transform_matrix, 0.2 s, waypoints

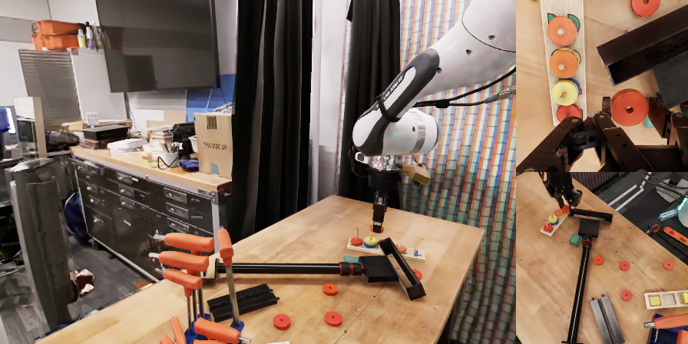R 462 -316 114, 2 0 -100, -35 94 -1, 35. Camera 153 463 475, 68 -69 -25, -72 -70 -2
matrix: -0.935 -0.353 0.018 0.462 -0.353 0.935 0.001 -0.316 -0.017 -0.006 -1.000 0.114; gripper: 0.035

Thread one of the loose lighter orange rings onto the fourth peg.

matrix: -0.936 -0.352 -0.004 0.487 -0.352 0.936 0.004 -0.357 0.002 0.005 -1.000 0.103; gripper: 0.000
